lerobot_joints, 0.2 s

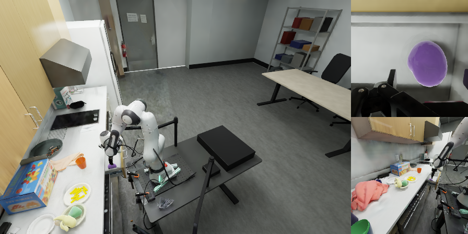R joints -46 7 0 -152 -7 163 -27, 305 -311 153, 2 -7 -100, 21 98 -6, 87. Camera 318 881 1377, -40 -71 -58, -87 49 0
{"j1.pos": -45.7, "j2.pos": 7.0, "j3.pos": -0.1, "j4.pos": -152.4, "j5.pos": -7.4, "j6.pos": 162.8, "j7.pos": -26.9, "grip.pos": 99}

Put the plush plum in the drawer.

{"j1.pos": -47.6, "j2.pos": 8.8, "j3.pos": 1.8, "j4.pos": -150.8, "j5.pos": 0.0, "j6.pos": 161.7, "j7.pos": -34.0, "grip.pos": 100}
